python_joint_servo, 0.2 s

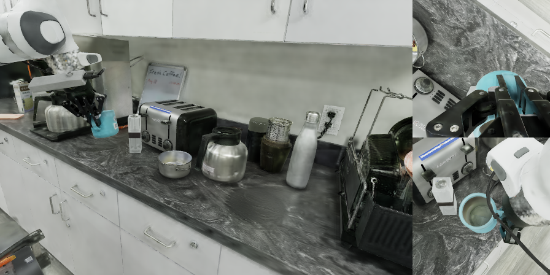R joints 21 -18 9 -151 -12 147 -4, 419 214 171, 30 -3 -95, -64 74 -22, 15. Camera 128 -470 394, 74 58 -35, 64 -77 8
arm.servo_j([0.366, -0.315, 0.161, -2.627, -0.206, 2.569, -0.077])
arm.gripper.move(0.015)

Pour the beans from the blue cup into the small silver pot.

arm.servo_j([0.395, -0.203, 0.153, -2.571, -0.118, 2.655, -0.068])
arm.gripper.move(0.000)
